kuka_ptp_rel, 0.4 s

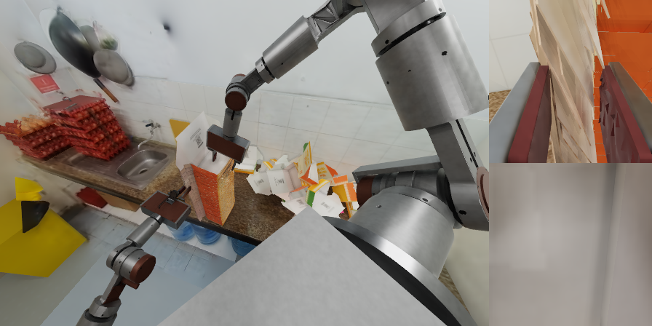R joints 42 88 -61 -91 139 35 105, 499 -254 489, 25 8 -96, -81 -53 -26, 84. L joints -99 -96 144 -99 -5 28 11, 535 -81 401, 56 -82 -16, -83 -54 -15, 16. Torso joints 329. Base. Head -36 43. Camera 49 -36 951, 59 -43 -68, -58 -81 1

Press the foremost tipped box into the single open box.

R: PTP_REL {A1 -0.09, A2 0.65, A3 -0.35, A4 -0.01, A5 -0.38, A6 -0.71, A7 0.69}
R: GRIP(84.0)
L: GRIP(14.3)
